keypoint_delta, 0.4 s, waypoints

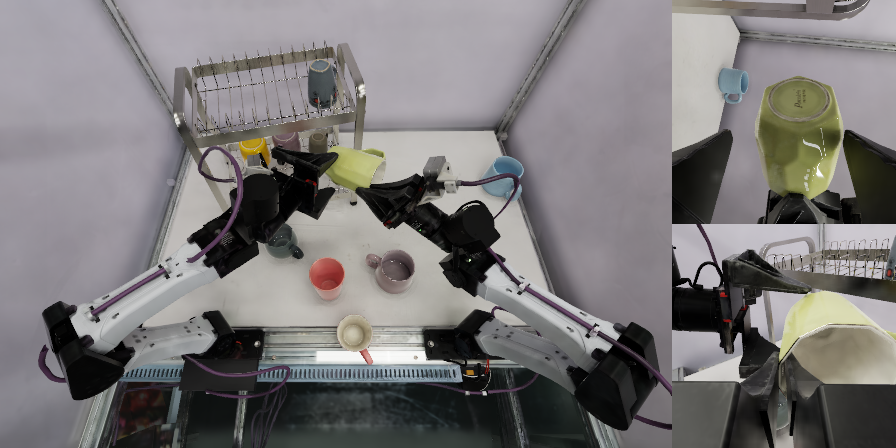R 42 485 354, -80 -35 48, 47 12 87, 6. L -27 502 404, 47 17 86, 10 -99 14, 91. Camera 848, -2 87 50, 100 2 0

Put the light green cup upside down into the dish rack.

R500499500503499505498498494 L513494522500480494509491504
